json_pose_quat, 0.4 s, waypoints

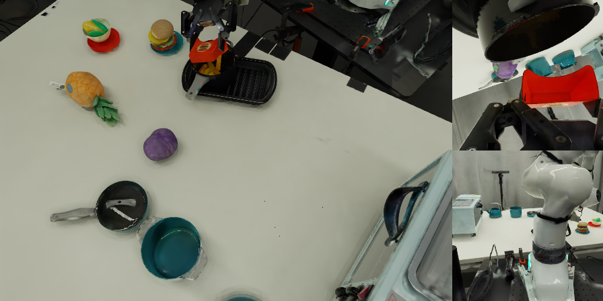R 572 -86 148, 65 62 -43, -50 78 38, 71. Camera 890 335 665, -30 -34 -89, -74 68 -1
{"arm": {"position": [0.572, -0.086, 0.148], "rotation": [0.442, -0.140, 0.834, 0.300], "gripper": 0.071}}

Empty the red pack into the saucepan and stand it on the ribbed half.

{"arm": {"position": [0.576, -0.072, 0.152], "rotation": [0.297, -0.165, 0.912, 0.230], "gripper": 0.031}}
